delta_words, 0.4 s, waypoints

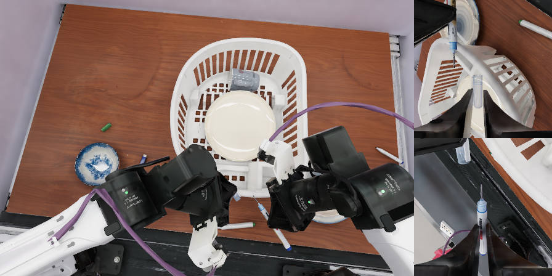R 133 566 -15, -56 82 -10, 68 53 51, 10. L 49 568 37, 73 66 -18, -67 64 -38, 14. Camera 778, 0 96 26, 100 0 0

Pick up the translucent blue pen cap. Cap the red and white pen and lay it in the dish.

R left 7 up 5 near 9 ccw 2 tipleft 3 close 10 L right 11 up 22 away 6 tipaway 4 tipright 5 close 14
